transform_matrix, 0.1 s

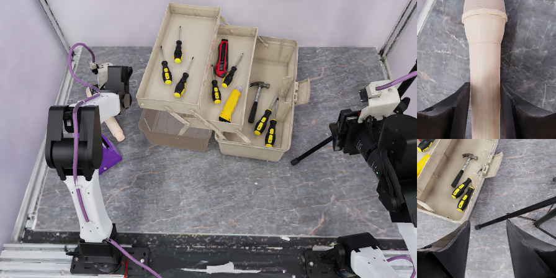R 248 -255 306, 92 17 -34, 18 -98 0, 46. L 466 394 42, 50 58 -64, 53 -79 -30, 33. Camera -169 17 962, 50 3 -87, 2 -100 -3
right matrix: 0.335 0.184 0.924 0.248 0.063 -0.983 0.173 -0.255 0.940 0.001 -0.340 0.306; gripper: 0.046
left matrix: 0.683 0.533 0.500 0.466 0.191 -0.790 0.582 0.394 0.705 -0.302 -0.642 0.042; gripper: 0.033

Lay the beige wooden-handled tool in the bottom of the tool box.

right matrix: 0.333 0.185 0.925 0.248 0.064 -0.983 0.174 -0.255 0.941 0.001 -0.339 0.306
left matrix: 0.680 0.484 0.551 0.489 0.144 -0.825 0.547 0.392 0.719 -0.293 -0.630 0.130; gripper: 0.000
